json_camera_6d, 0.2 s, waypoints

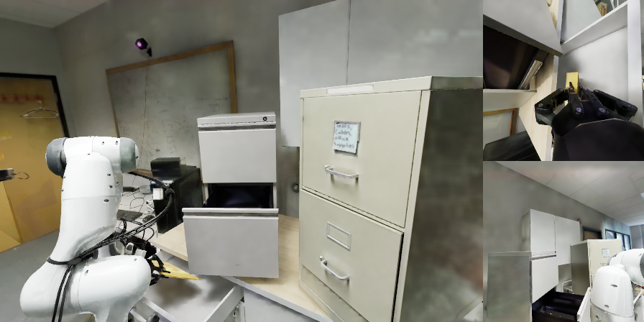R -327 492 1020, 77 43 47, -28 89 -36, 12. Camera 738, -5 -97 -24
{"arm": {"position": [-0.327, 0.492, 1.020], "rotation": [0.575, -0.145, -0.805, -0.276, 0.892, -0.358], "gripper": 0.012}}

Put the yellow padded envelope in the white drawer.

{"arm": {"position": [-0.294, 0.515, 1.050], "rotation": [0.572, -0.115, -0.812, -0.260, 0.913, -0.313], "gripper": 0.000}}
